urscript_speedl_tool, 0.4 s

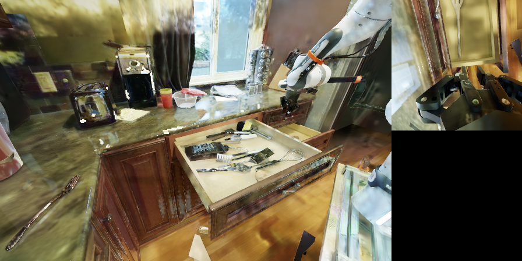R 566 366 877, 6 97 22, 27 20 -94, 27. Camera 336, -1 48 88, 100 3 0

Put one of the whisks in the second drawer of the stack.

speedl(in_tool([-0.001, 0.001, 0.000, 0.00, 0.00, -0.02]), a=5)
rq_move(178)
